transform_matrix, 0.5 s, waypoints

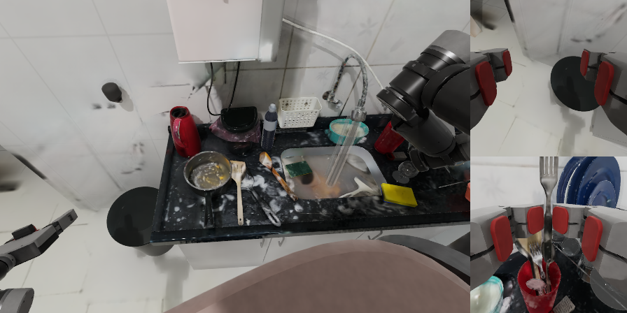R 405 -943 257, 49 -85 -19, -86 -50 -1, 11. L 614 425 25, 74 3 -68, 3 -100 0, 106. Base. Head -24 52. Camera 71 -30 777, 57 -25 -78, -41 -91 0
right matrix: 0.088 -0.865 0.494 0.405 -0.163 -0.502 -0.849 -0.943 0.983 -0.006 -0.186 0.257; gripper: 0.011
left matrix: 0.676 0.033 0.736 0.614 0.020 -0.999 0.026 0.425 0.736 -0.003 -0.677 0.025; gripper: 0.106
base: 0.000 0.000 0.000
head: -0.420 0.902

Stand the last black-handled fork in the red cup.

right matrix: 0.120 -0.863 0.490 0.402 -0.229 -0.504 -0.832 -0.939 0.966 -0.013 -0.258 0.211
left matrix: 0.676 0.034 0.736 0.614 0.021 -0.999 0.027 0.425 0.736 -0.003 -0.676 0.025
head: -0.419 0.901
